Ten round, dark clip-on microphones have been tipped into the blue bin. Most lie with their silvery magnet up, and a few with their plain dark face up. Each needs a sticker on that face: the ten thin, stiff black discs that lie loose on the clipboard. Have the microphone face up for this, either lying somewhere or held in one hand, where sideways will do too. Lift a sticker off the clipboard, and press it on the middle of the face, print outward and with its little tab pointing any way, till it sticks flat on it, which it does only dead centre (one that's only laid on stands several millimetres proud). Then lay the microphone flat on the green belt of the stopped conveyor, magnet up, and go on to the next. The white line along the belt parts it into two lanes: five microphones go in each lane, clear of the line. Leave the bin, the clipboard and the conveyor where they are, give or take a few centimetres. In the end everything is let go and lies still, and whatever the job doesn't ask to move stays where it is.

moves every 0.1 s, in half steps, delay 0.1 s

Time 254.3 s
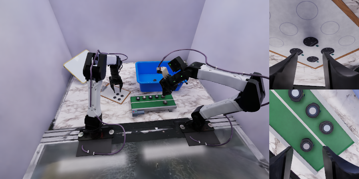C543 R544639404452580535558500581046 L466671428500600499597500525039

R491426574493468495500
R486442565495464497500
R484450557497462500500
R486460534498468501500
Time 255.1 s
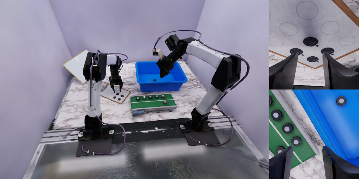C543 R541627426450583523544501590046 L466671428500600499597500525039

R483484549500474503500
R483488549498472504500
R477484570499470506500
R483492555499474506500
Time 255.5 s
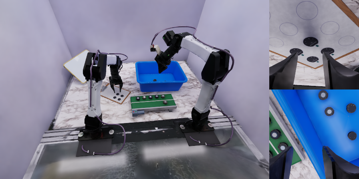C543 R538625437448583519536501593046 L466671428500600499597500525039

R487516541498472504500
R487530531498468504500
R482536545501466507500
R484556541501466507500
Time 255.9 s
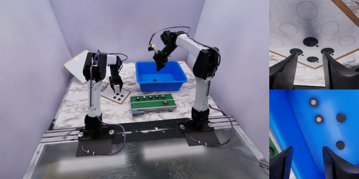C543 R537630446447584513527502596046 L466671428500600499597500525039

R487572526501468507500
R489576512503468507500
R487552506505474509500
R486558509506476511500
